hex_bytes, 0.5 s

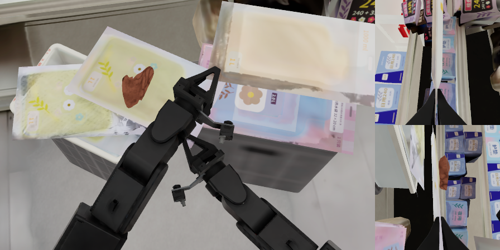R -4 959 347, -62 -3 78, 1 -100 -3, 1. L 53 816 433, 59 -3 81, 4 100 1, 1. Camera 1542, 0 93 37, 100 0 0

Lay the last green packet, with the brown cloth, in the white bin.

A667F696680879A81FFFF800800800800800800FFF
